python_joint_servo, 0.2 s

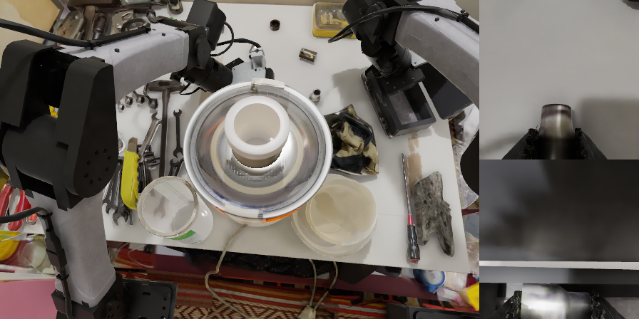R joints 23 146 127 -74 37 95, 479 -218 39, 19 -57 -80, -95 -31 -1, 36. L joints -15 127 89 -40 40 69, 406 87 26, -2 -66 -75, -100 0 3, 22. Camera 86 67 600, 32 7 -94, 9 -100 -4
right.servo_j([0.399, 2.541, 2.220, -1.297, 0.649, 1.665])
right.gripper.move(0.036)
left.servo_j([-0.267, 2.218, 1.556, -0.699, 0.693, 1.208])
left.gripper.move(0.022)

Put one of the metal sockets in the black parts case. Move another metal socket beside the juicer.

right.servo_j([0.407, 2.544, 2.198, -1.245, 0.666, 1.675])
right.gripper.move(0.030)
left.servo_j([-0.266, 2.218, 1.528, -0.648, 0.688, 1.207])
left.gripper.move(0.016)
